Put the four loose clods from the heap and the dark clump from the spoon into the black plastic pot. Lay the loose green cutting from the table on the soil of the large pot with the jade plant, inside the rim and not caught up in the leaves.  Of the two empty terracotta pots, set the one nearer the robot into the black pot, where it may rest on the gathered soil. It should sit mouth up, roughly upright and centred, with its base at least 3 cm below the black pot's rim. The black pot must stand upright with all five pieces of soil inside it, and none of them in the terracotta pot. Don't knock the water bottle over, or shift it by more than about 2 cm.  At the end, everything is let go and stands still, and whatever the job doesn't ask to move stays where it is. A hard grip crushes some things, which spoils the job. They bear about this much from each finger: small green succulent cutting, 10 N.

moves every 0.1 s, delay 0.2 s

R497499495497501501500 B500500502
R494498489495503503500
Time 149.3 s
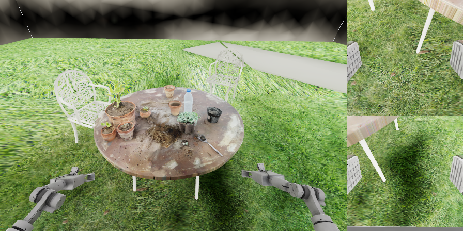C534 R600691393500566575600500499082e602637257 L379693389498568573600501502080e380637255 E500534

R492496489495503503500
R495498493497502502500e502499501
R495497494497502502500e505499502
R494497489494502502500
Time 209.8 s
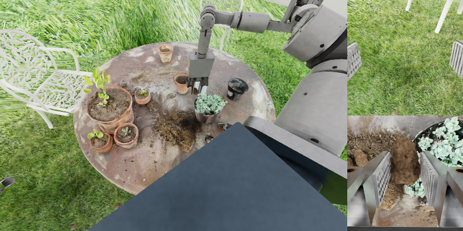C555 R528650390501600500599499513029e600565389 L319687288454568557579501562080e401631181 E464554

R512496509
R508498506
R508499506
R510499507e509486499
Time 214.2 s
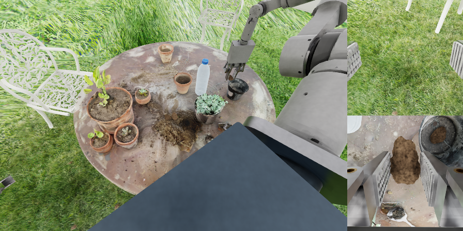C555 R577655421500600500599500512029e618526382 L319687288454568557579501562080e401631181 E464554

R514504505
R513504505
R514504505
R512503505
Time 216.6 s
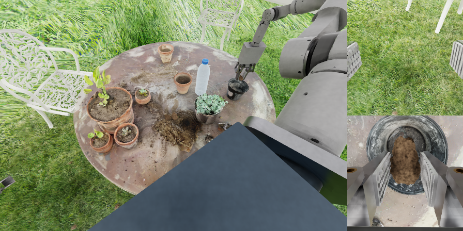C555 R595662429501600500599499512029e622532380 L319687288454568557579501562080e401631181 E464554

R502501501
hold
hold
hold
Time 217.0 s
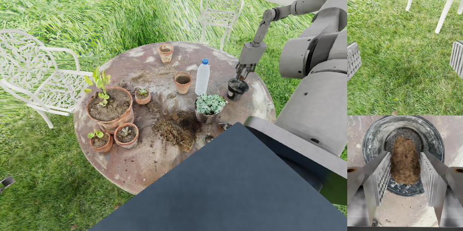C555 R596662429501600500599499512029e623534380 L319687288454568557579501562080e401631181 E464554

R500506500
R499512501
R497514501
R497514500
R498513500
R499513500
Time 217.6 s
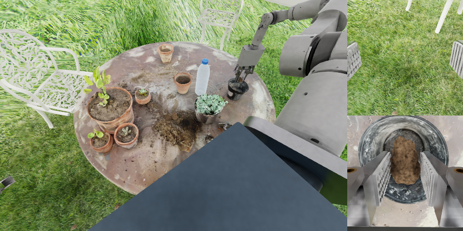C555 R595666430501600500599499513029e624540379 L319687288454568557579501562080e401631181 E464554

R499514500
R498513500
R498512500
R499511500
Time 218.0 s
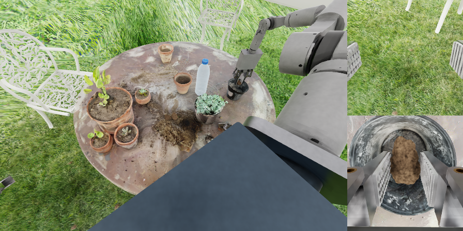C555 R595672430501600501599499512029e625547379 L319687288454568557579501562080e401631181 E464554

R499510500
R499508500
R499507500
R500507500
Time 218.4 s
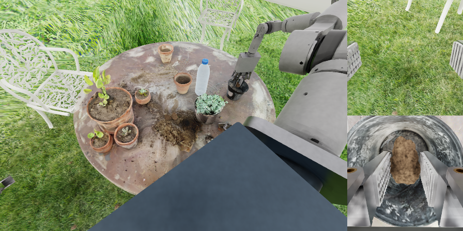C555 R595676430501600501599499512029e625552378 L319687288454568557579501562080e401631181 E464554

R499507500
R499505500
R500504499
R500504499
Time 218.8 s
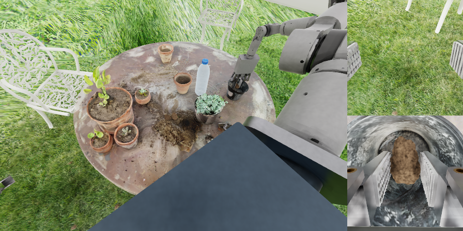C555 R595679430501600501599499512029e624555378 L319687288454568557579501562080e401631181 E464554

R500504500
R499504500
R500504500
R500504500
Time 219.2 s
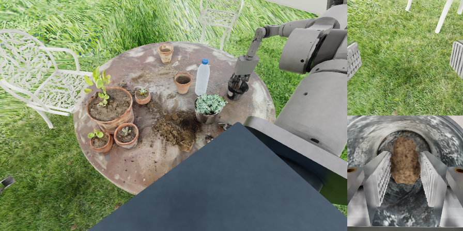C555 R595681430500600500599499512029e624556378 L319687288454568557579501562080e401631181 E464554

R500504500
R499504500
R500504500
R500504499
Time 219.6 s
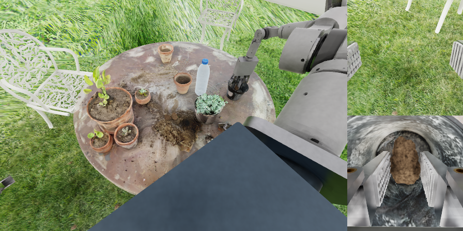C555 R595682430500600500599499512029e624558377 L319687288454568557579501562080e401631181 E464554

R499505499
R499504500
R500503500
R500501500500500500516
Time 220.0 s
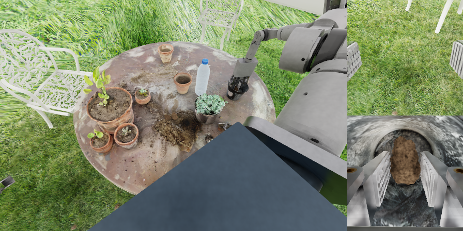C555 R595684430501600500599499512029e624559377 L319687288454568557579501562080e401631181 E464554

R500500500500500500516
R500500500500500500513
hold
hold
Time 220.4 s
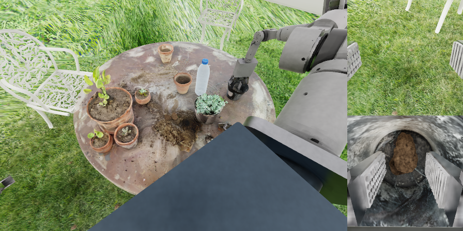C555 R595684430501600500599499512042e623560377 L319687288454568557579501562080e401631181 E464554

hold
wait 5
R500494500
R500488500
R501485501
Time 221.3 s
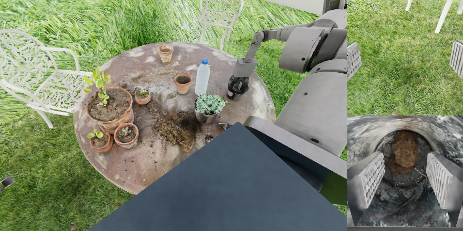C555 R595684430501600500599499512043e624559377 L319687288454568557579501562080e401631181 E464554

R501485501
R501486500
R501491500
R499491499500499500505
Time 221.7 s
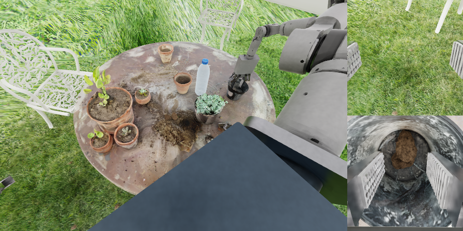C555 R595679430501600500599499513043e624554378 L319687288454568557579501562080e401631181 E464554

R496488498500499500505
R496487498500499500500
R496487498500498500500
R496487497
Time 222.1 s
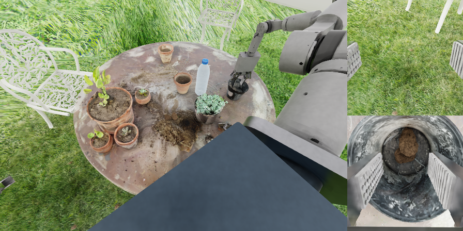C555 R594674429500600500599500514046e625549378 L319687288454568557579501562080e401631181 E464554

R496486497500498500500
R496487498500497500500
R494491497501497499500
R490494495500496499500
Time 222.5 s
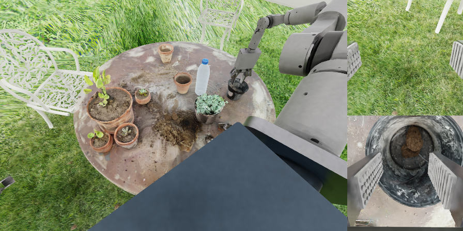C555 R592669428500600500599500516046e625543379 L319687288454568557579501562080e401631181 E464554

R489494493500495500500
R487494495500495501500
R490495493500495500500
R488495495500496500500
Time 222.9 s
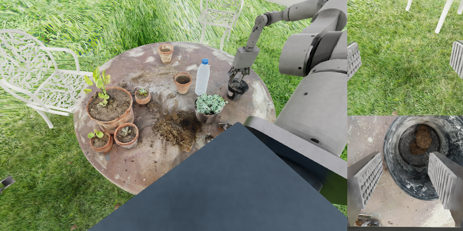C555 R588666426500600500597500522046e623539380 L319687288454568557579501562080e401631181 E464554

R488495494500496500500
R491496497500497500500
R492496496500497500500
R488496495500496500500
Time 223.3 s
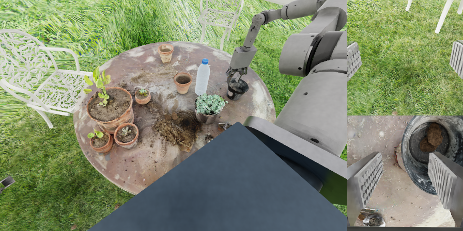C555 R583664423500600500596500528046e622537381 L319687288454568557579501562080e401631181 E464554

R488496494500495500500
R487495495501495500500
R488495494500495500500
R488495494500495500500
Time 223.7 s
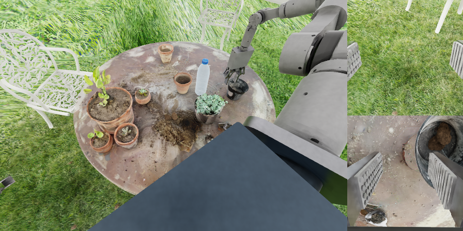C555 R579662421500600500594500534046e622536381 L319687288454568557579501562080e401631181 E464554

R488496494500496500500
R491497495
R491496497500497500500
R489496495500495500500
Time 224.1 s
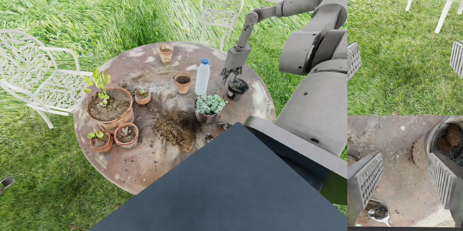C555 R574660418501600500592499540046e621535382 L319687288454568557579501562080e401631181 E464554

R486496494500495501500
R487496494500495500500
R487496494500495500500
R486496495500496501500
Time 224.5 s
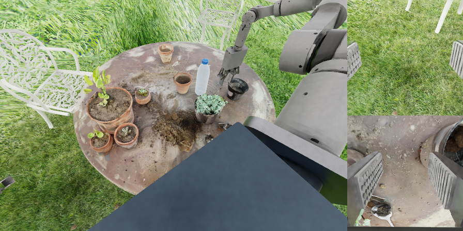C555 R570659416501600500589499546046e620536382 L319687288454568557579501562080e401631181 E464554

R487496494500496500500
R491497496501497500500
R489497496501497501500
R489497495500496500500e500509501
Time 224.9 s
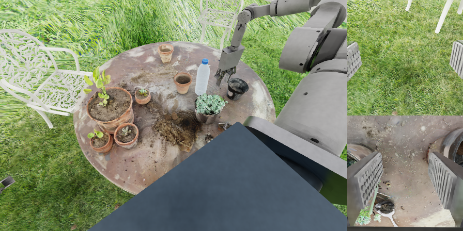C555 R565657413500600501586499551046e619537383 L319687288454568557579501562080e401631181 E464554

R487497494500495500500e499512501
R486497494500495500500
R487497494500495500500
R485496494500496501500
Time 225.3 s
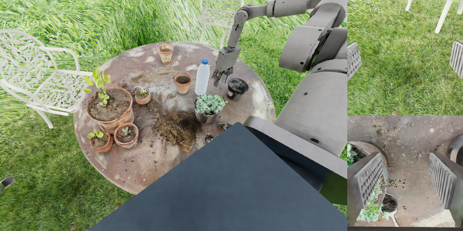C555 R561656411501600501583499556046e619540383 L319687288454568557579501562080e401631181 E464554

R486497493500496501500
R490498496500497500500
R491498496500496500500
R488498495500496500500
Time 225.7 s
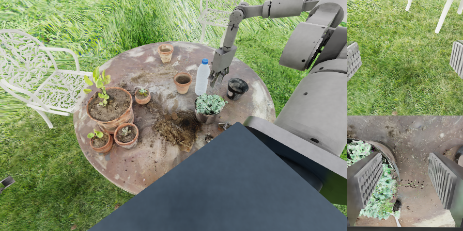C555 R555655408500600501579499562046e618543384 L319687288454568557579501562080e401631181 E464554

R486498494500496500500
R485498494500495501500
R486498493500495501500
R487498494500495500500
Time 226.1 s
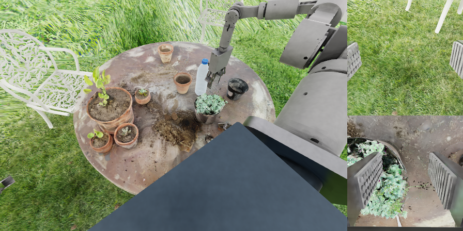C555 R551654406500600501575499566046e616547385 L319687288454568557579501562080e401631181 E464554

R486497494500495500500
R489498496500497501500
R490499496500497500500
R489500494500496500500
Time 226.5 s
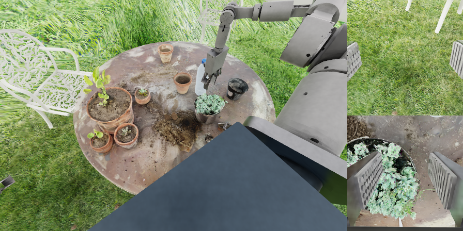C555 R546653403500600501571499571046e613550386 L319687288454568557579501562080e401631181 E464554

R485499493500495501500
R486499494500495500500
R485499494500495500500
R485499493500495501500
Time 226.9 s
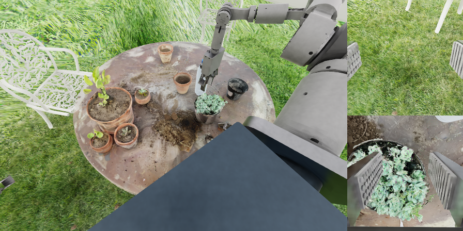C555 R541653401500600501567499575046e611554387 L319687288454568557579501562080e401631181 E464554

R486499493500495501500
R491499495500497500500
R490500496500497500500
R488501495500496500500
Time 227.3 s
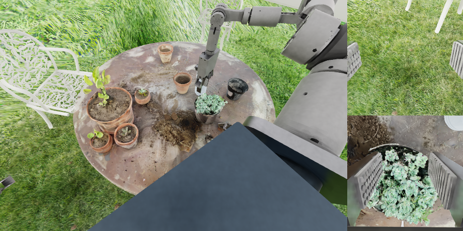C555 R536653398500600501561499579046e607557388 L319687288454568557579501562080e401631181 E464554

R486501493500495500500
R486501493500495500500
R486500494500495500500
R486500494500495501500
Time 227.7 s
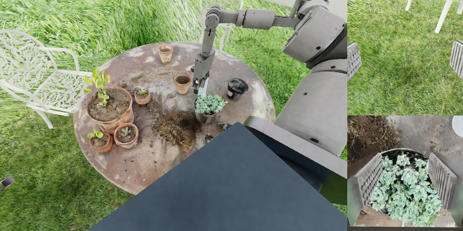C555 R532653396500600501557499582046e603561388 L319687288454568557579501562080e401631181 E464554

R485501493500495501500
R490501495500497500500
R490501495500497500500e490501503
R489502494500496500500e489502503
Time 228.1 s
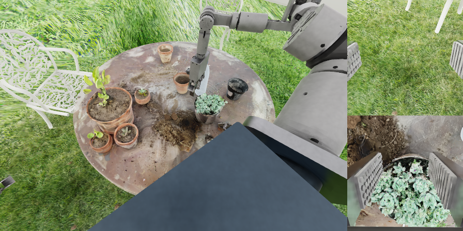C555 R526654393500600501551499586046e599564389 L319687288454568557579501562080e401631181 E464554

R487502494500495500500
R486502494500495500500
R486502493500495500500
R486502493500495501500
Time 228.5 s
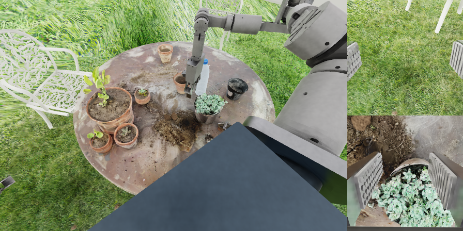C555 R522655390500600501546499589046e594566390 L319687288454568557579501562080e401631181 E464554

R486503493500495501500
R491502495500497500500
R491503495500497500500
R489504495500495500500
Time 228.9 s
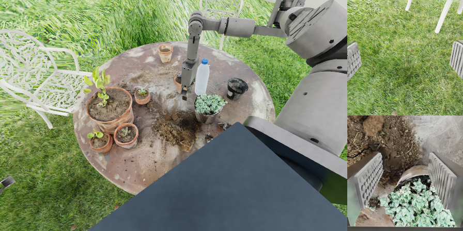C555 R517656388500600501539499592046e590570390 L319687288454568557578501562080e401631181 E464554

R487504494500495500500
R487504494500495500500
R487505493500495500500
R487505493500495500500
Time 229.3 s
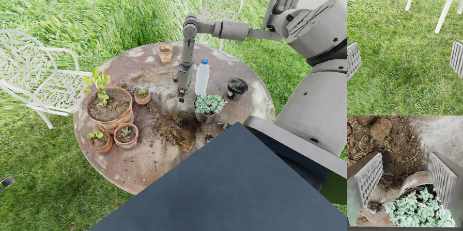C555 R513657385500600501534499594046e585573390 L319687288454568557578501562080e401631181 E464554

R487505493499495500500
R491503496e491500501
R491504496500497500500e492500501
R490505496501496500500
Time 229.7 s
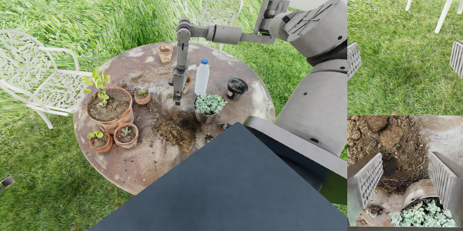C555 R507660382500600500527500596046e579576389 L319687288454568557578501562080e401631181 E464554

R488506493500495500500
R488507493500495500500
R488507494500496500500
R489506494500496500500
